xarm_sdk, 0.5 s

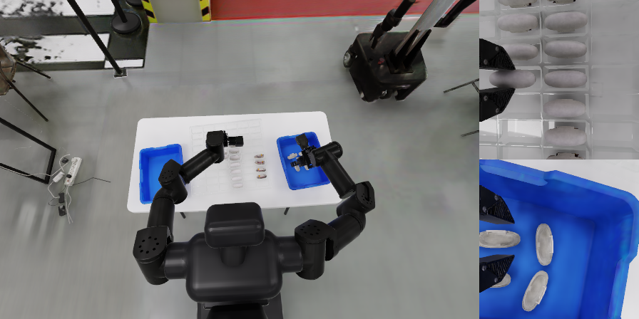R 476 -365 49, 24 9 -97, 33 -94 -1, 40. L 528 62 67, 1 0 -100, -100 -4 -1, 22. Camera 6 -22 1328, 37 -2 -93, -5 -100 0
right.set_servo_cartesian([476.0, -365.1, 48.5, -179.7, -15.0, 19.3])
right.set_gripper_position(328)
left.set_servo_cartesian([528.2, 61.6, 67.1, -179.6, -0.2, -87.9])
left.set_gripper_position(182)

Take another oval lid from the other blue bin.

right.set_servo_cartesian([477.4, -364.1, 44.3, -179.7, -14.9, 19.2])
right.set_gripper_position(334)
left.set_servo_cartesian([528.9, 64.5, 62.5, -179.5, 0.3, -87.8])
left.set_gripper_position(0)
